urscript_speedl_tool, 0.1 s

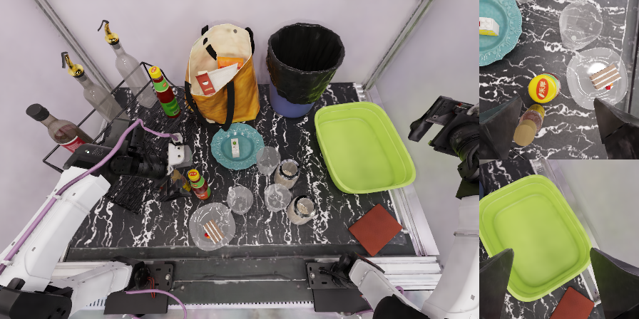R 452 444 287, 32 44 84, 93 0 -36, 86. L -158 582 219, 77 63 9, 16 -5 -99, 85. Camera 780, -2 90 43, 100 2 0

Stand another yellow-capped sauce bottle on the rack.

speedl(in_tool([0.000, 0.000, 0.000, 0.00, 0.00, 0.00]), a=5) # right
rq_move(0) # right
speedl(in_tool([-0.023, -0.003, 0.071, 0.00, 0.00, 0.00]), a=5) # left
rq_move(29) # left
